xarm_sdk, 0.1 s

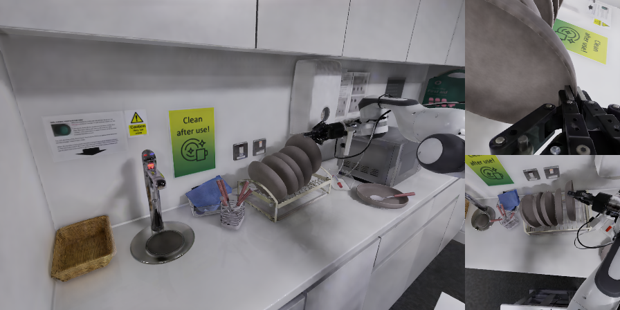R 741 -265 295, 55 81 -19, -18 34 92, 6. Camera 142 627 555, 75 -58 -33, -61 -79 0
arm.set_servo_cartesian([740.7, -265.5, 295.1, 101.5, 19.4, 149.5])
arm.set_gripper_position(59)

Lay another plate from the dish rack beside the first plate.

arm.set_servo_cartesian([726.2, -263.1, 333.7, 100.9, 17.6, 149.8])
arm.set_gripper_position(0)
